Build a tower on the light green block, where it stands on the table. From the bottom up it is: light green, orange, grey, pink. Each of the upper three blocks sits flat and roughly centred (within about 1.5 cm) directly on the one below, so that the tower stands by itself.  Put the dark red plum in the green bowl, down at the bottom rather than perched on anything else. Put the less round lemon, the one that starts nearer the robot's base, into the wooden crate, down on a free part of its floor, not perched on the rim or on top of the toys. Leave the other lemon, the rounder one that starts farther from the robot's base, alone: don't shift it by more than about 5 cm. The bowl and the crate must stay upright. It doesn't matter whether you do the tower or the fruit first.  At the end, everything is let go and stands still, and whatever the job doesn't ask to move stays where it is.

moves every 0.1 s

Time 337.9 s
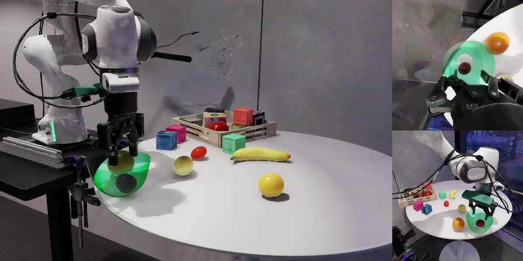C514 R456571462501600500546500589078e400450552

R524462531500501501510
R529476536
R531486538
R530493538
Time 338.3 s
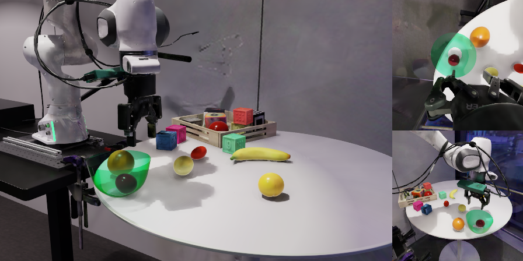C514 R467564470502600500546499589083e402447557

R527497537
R525499535
R524501533
R525502532
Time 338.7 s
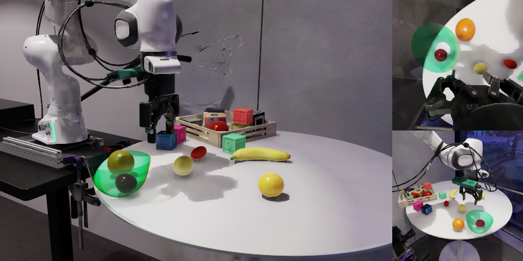C514 R476565479502600501546498589083e404447559

R524506530
R522510527
R519512522
R516512516
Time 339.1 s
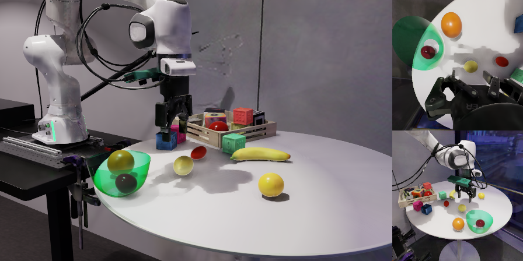C514 R485567488501600502546498589083e407447561

R512511510
R509511505
R506511502
R505511501
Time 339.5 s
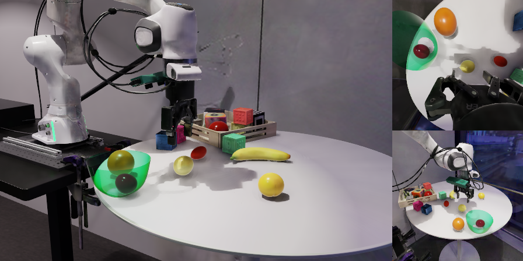C514 R488570491500600502546498589083e409448560

R505511501
R505511501
R505510502
R505509501
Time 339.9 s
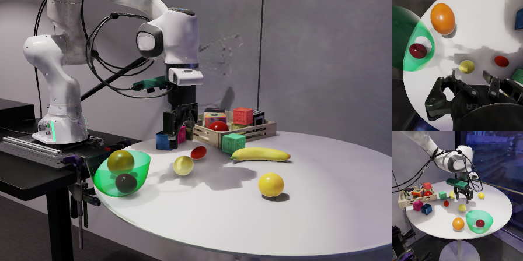C514 R489573492500600502546498589083e410449559

R504507501
R503504500
R502502499
R502501498
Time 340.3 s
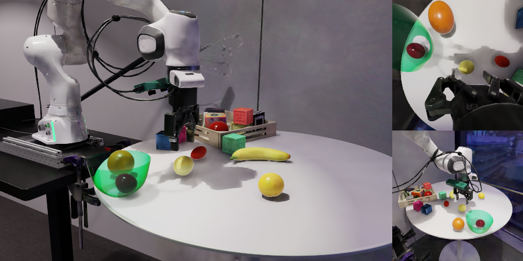C514 R489574492500600502546498589083e411450559

R501501498
R501501498
hold
hold
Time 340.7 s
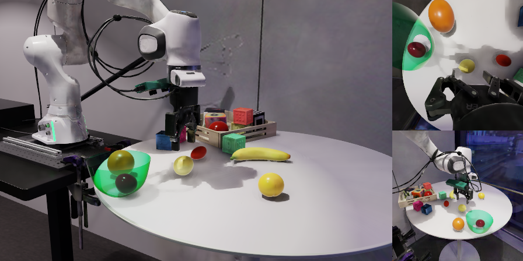C514 R490574492500600500547500588083e411450559

hold
hold
hold
hold
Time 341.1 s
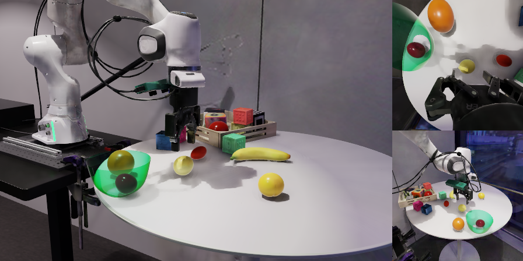C514 R490575492500600500547500588083e411450559

hold
hold
hold
hold
R502508501500508500500
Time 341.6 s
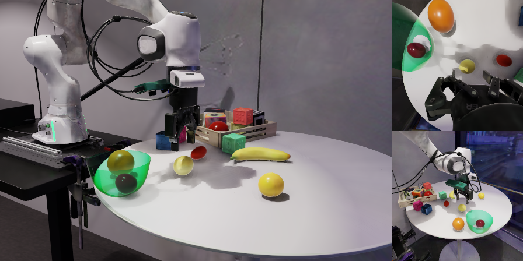C514 R490575492500600500548500588083e411450559

R503517501500517500500
R503526500500523500500
R503532500500526500500
R503534499500527500500
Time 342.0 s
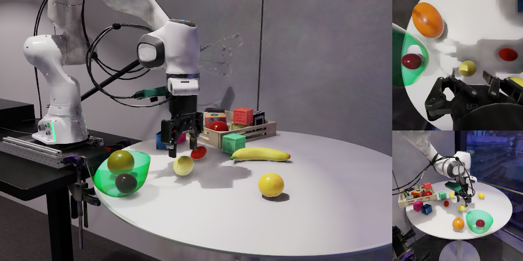C514 R490581492501600500565500576083e412452557

R503532499500528500500
R503526499500520500500
R504520499500513500500
R504513499501507500500
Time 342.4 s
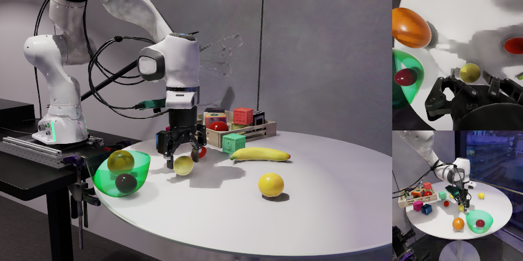C514 R490588492500600499578500563083e415455556

R504509499501504500500
R504506499501502500460
R504504498500502500460
R505503498500502500460
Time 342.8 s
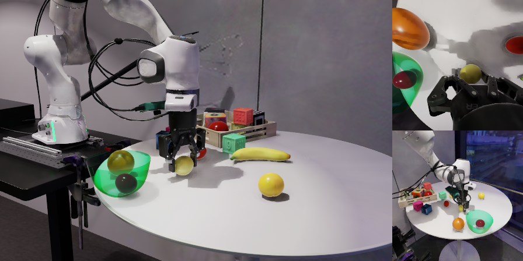C514 R489589492500600500579500561065e416455555

R505503499500502500460
R504503499501501500460
R504504499501501500460
R504492502501501500460
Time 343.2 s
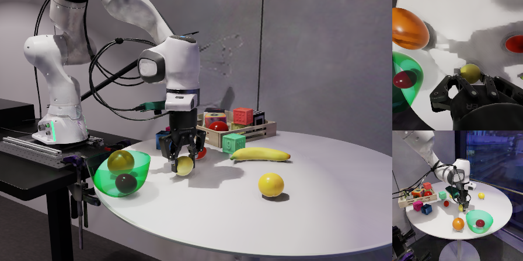C514 R490589492500600499580500560055e416455556

R505480504501500500460
R508471514501498500490
R508463524501496501490
R508462537502495501490
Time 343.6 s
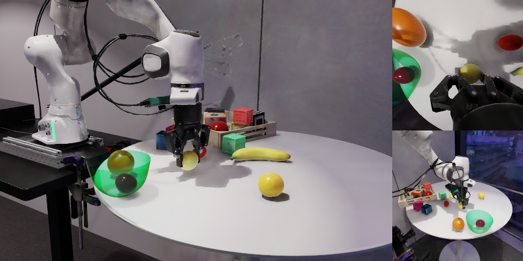C514 R494584494502600498579500562055e416454558

R508464546502494502490
R506469550502494502490
R504474552502495502490
R503477552501495502490
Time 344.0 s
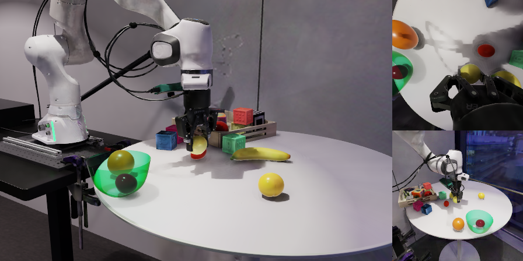C514 R500578505502600499575499566055e415450563

R502479551501495502490
R502480551501495502490
R502480551501495502490
R502480549501495502490
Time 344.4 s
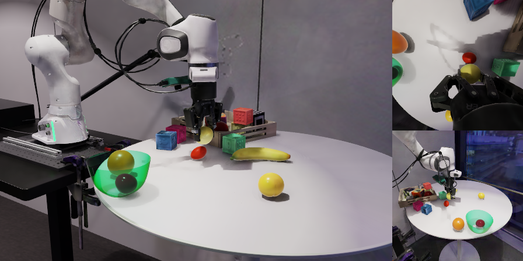C514 R505574520503600499571498570055e415447570

R502479549501495503490
R502479549500494503490
R502479548500494503490
R502480548500494503490
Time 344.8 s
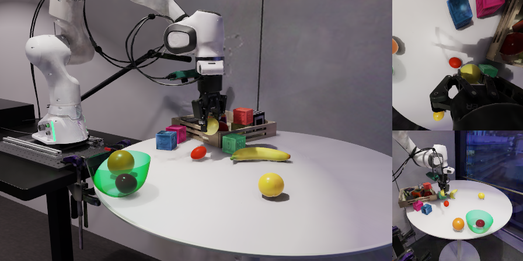C514 R510571534502600500567498575055e414445574

R501480547500495503490
R501480545499495502490
R502480545499495502490
R502480545499494503490
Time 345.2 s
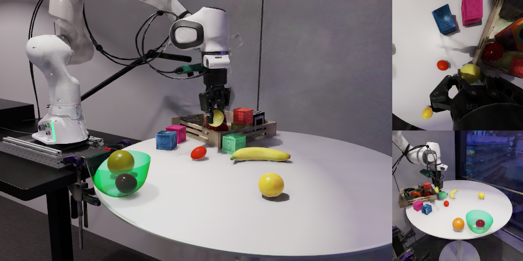C514 R515567548503600501562498578055e414443579

R501481544499494503490
R502481543499494503490
R503480542499495503490
R504480540498495503490
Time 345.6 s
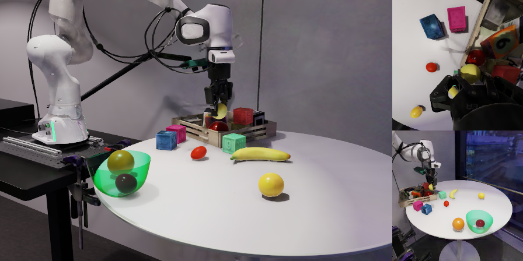C514 R519564563503600502558497582055e414442582

R506479540498495503490
R507479540498494502490
R507480539498494502490
R508480538498494503490
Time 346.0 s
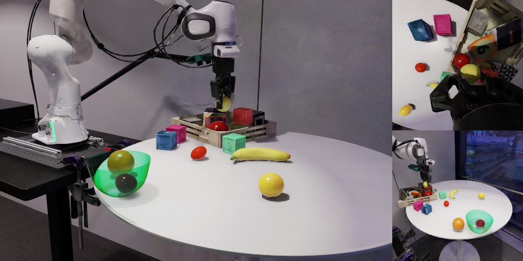C514 R523561577503600503553496585055e415442585

R508480538497494503490
R509481537497494503490
R510483538497494503490
R511485538497494503490
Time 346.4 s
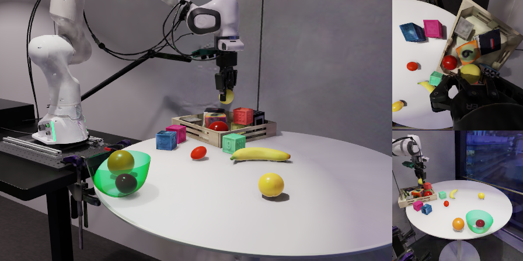C514 R527556590502600502548497588055e416442589

R513486537498494502490
R514490538498494502490
R515493538498494503490
R515495537497494503490
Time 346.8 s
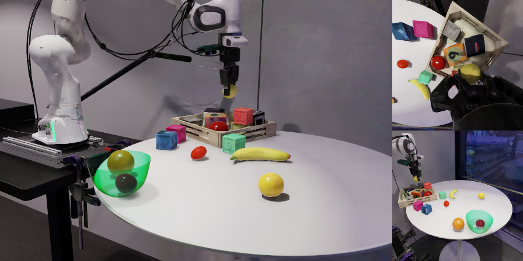C514 R531554603503600502543497590055e419443591

R516502537498494503490
R516507535498495502490
R514509528498496502490
R510513518498496502490
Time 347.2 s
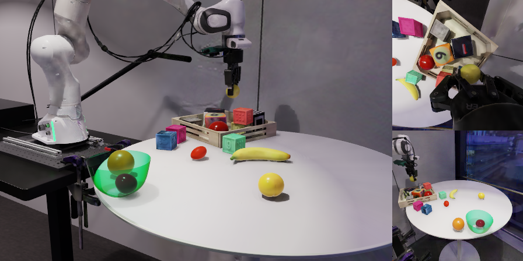C514 R535557615502600502538497592055e424447592

R508514510498497502490
R506514505498497502490
R506512503498498501490
R506509502498498500490
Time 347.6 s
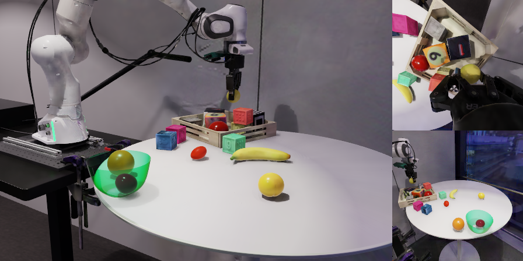C514 R536562618500600502536498593055e428450592

R506507502
R506504501
R506504500
R505504499
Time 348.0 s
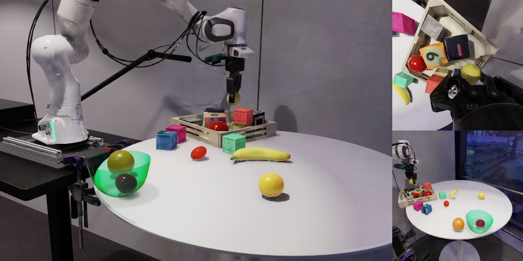C514 R536564619500600502535498594055e429451592

R505505498
R505503497
R504501497
R504499496
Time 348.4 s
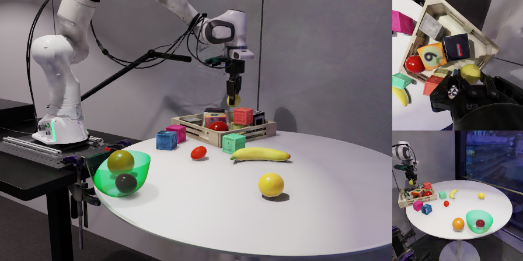C514 R537566620500600502535498594055e430452592

R504497496
R504497496
R504497496
R503497497
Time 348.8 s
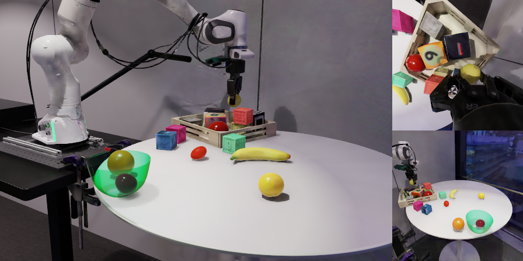C514 R537566619500600501535499594055e430452592

R502498499
hold
hold
hold
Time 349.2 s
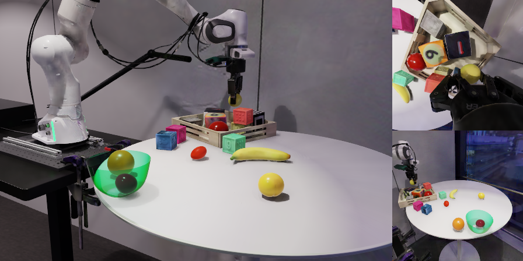C514 R538565619501600500535499594055e431452592

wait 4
R501514500
R503528501
R503540501
R504547501
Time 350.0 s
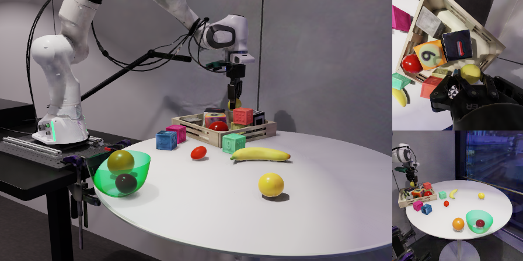C514 R538572619500600500535500594055e433454592

R504544500
R503538499
R503528499
R503520499
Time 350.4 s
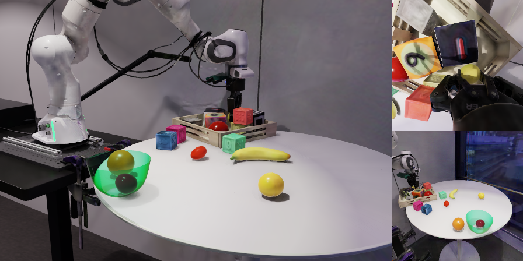C514 R537584620499600501535499594055e438459591

R503513499
R503508499
R504505498499500499514
R504503498499500499511
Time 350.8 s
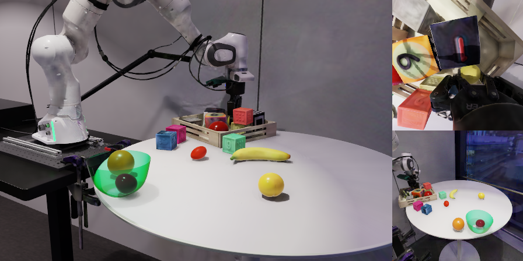C514 R538587620499600501535499594058e439461591

R503501498499500499511
R503501498499500499505
R500489497
R498477497
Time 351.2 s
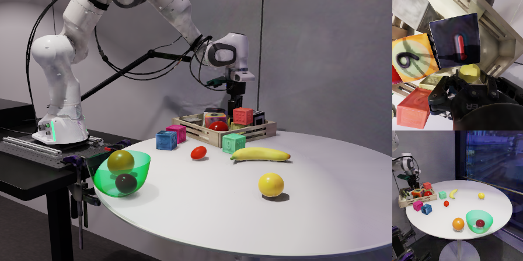C514 R538587620500600501535499594066e439461591

R497463498
R495452498
R491444496500498501500
R489441495500497502500
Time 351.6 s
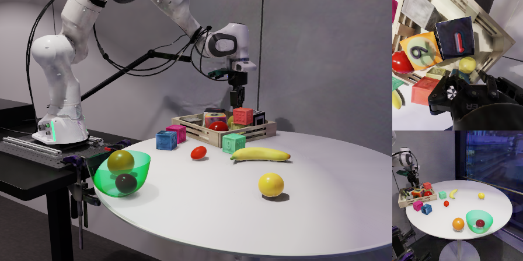C514 R541576619503600499535500594066e436457592

R488451490501489503500
R488462485501481504500
R489474481502476504517
R490480479502473504517
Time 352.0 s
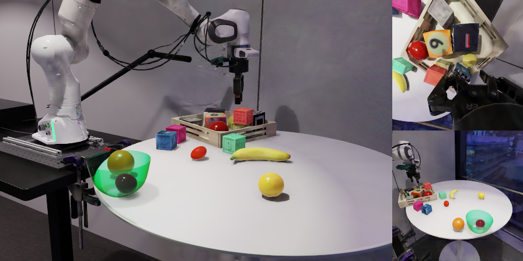C514 R541565615503600498519502598073e432453591

R491484479503472504515
R492484479503472504505
R492483479502471504500
R493483479502471503500
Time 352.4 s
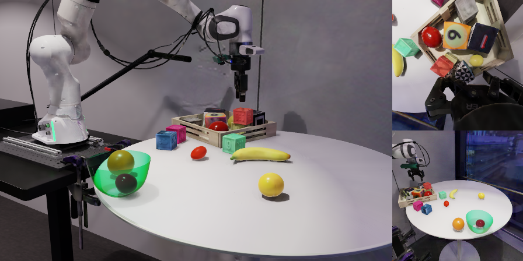C514 R542562608502600498491502600083e431453588

R493484479502471503500
R493485479502471503500
R493485478501471503500
R494486477501470503500
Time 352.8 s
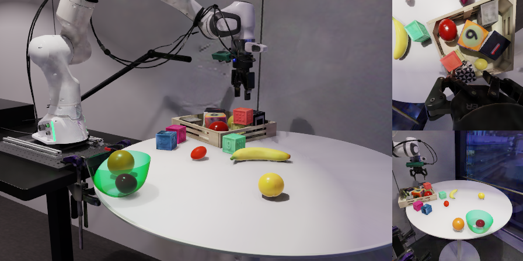C514 R543559601502600499465501593083e430452585

R494487477501470502500
R495489476501470502500
R495491476501471502500
R496493477500472502500
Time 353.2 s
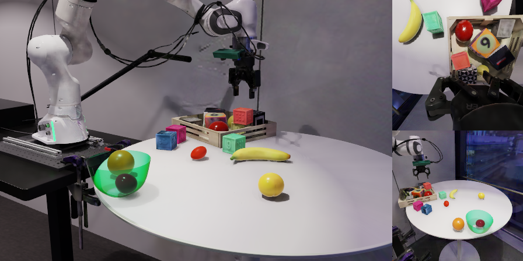C514 R543557594502600500440501580083e429452582

R497497480500474502500
R497500483501477502500
R497501487501481503500
R497504491501486503500
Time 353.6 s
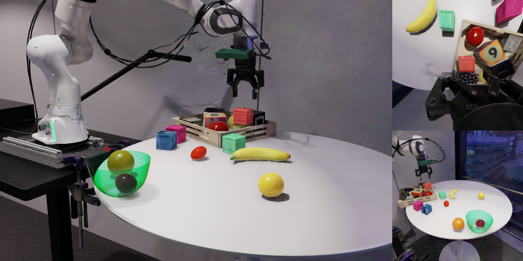C514 R543557588502600499426502567083e429453579

R498505494501490502500
R498506496501492502500
R498506496502493502500
R498506496502494501500
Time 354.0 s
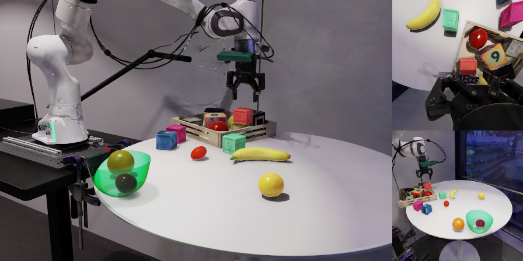C514 R543560587501600499422501562083e430454578

R498504497502495501500
R499502498502496501500
R499499500501497500500
R500498500501497500500
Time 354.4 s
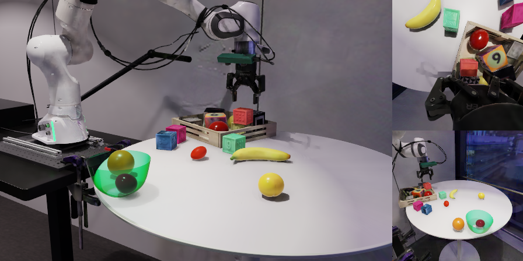C514 R543561586500600499421500561083e430455578

R499498500501497500500
R499498500502497500500
R499498500
hold
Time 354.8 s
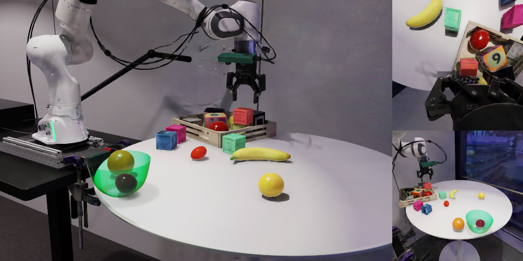C514 R543560586500600500420500560083e430455577

hold
R498501501
R498501502
R498500501
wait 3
R498513503500498501500
R498527505500495501500
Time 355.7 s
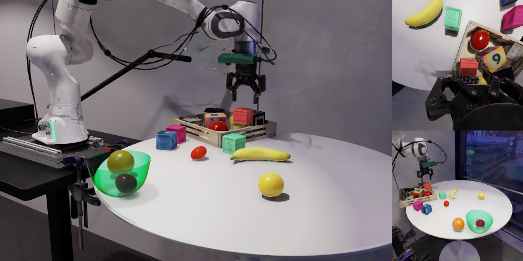C514 R542562586500600501419499558083e430455576

R498534505500496500500
R501536503499497499500
R504530501498498498500
R505523499498499498500
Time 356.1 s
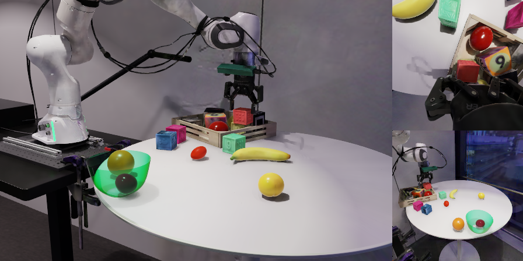C514 R541571588497600503417496556083e432458575

R506515498497499497500
R506511498497500497500
R506507497497500497460
R505505498497500497460
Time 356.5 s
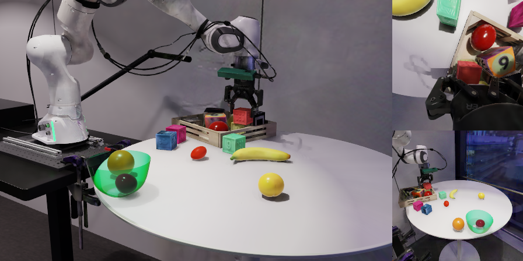C514 R541573588497600504417496556075e433459574

R506504497497500497460
R505504498497500497460
R505504498497500497460
R505504498497500497460
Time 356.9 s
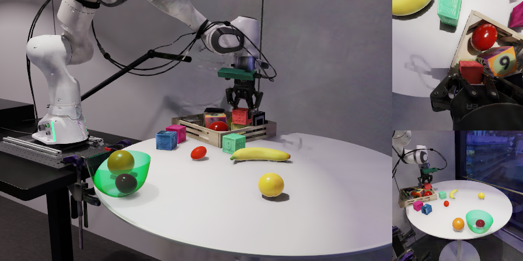C514 R542573588498600503417497555053e433459574

R504492498497500498460
R502479498497500498460
R500463497
R499448495
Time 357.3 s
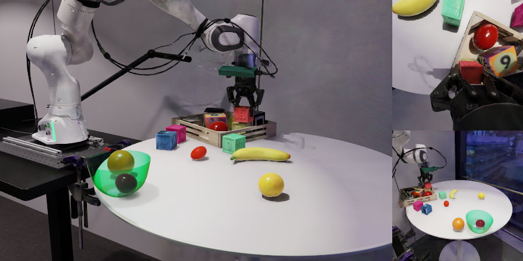C514 R543572588500600502416499555053e433459575

R493452483499503500490
R485463472500504502490
R479479462502505503490
R476493456502506503490
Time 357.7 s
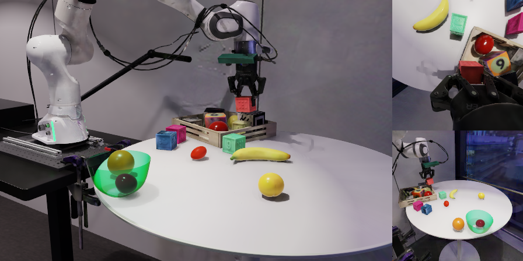C514 R543561579502600498419503558053e429454575

R475500458503506503490
R475502461503506503490
R478501464503505502490
R479499465502505501490
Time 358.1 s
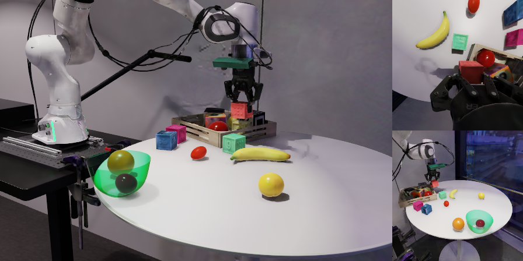C514 R538564565500600499423500563053e426454571

R481499465502505500490
R481501466502505499490
R482502469502505499490
R484502474502505500490
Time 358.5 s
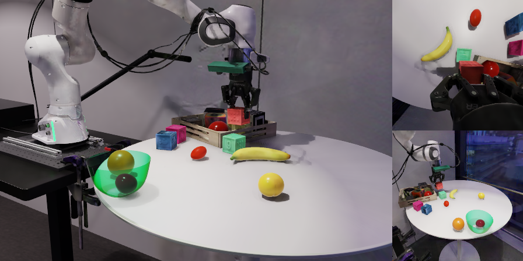C514 R534566553500600498426501568053e425454569

R486501479502504500490
R489500485503503500490
R492498491503502499490
R493500495503501499490
